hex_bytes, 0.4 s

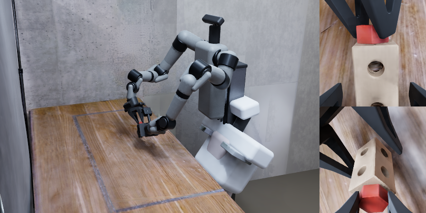R -103 723 1746, 36 79 -50, -88 46 10, 23. L -84 763 1706, -37 52 77, 92 7 40, 57. Camera 824, 0 34 94, 100 0 0

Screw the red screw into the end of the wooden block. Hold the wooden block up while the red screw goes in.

7E17FE7A57A3769872FFF80580A7987E77FB801386
